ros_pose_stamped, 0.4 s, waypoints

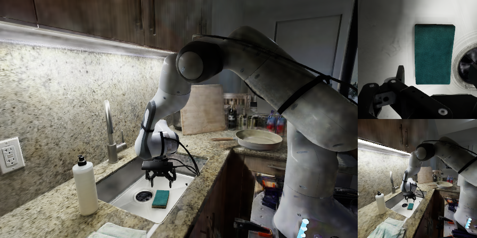R 553 -136 -79, -2 1 -100, 95 33 -1, 87. Camera 125 546 476, 42 -87 -25, -90 -43 -2
pose: {position: {x: 0.5527, y: -0.1361, z: -0.0788}, orientation: {x: -0.580, y: -0.814, z: 0.002, w: 0.009}}
gripper: {position: 0.0867}

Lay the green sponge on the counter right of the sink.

pose: {position: {x: 0.5604, y: -0.1397, z: -0.1509}, orientation: {x: -0.576, y: -0.818, z: -0.002, w: 0.002}}
gripper: {position: 0.0874}
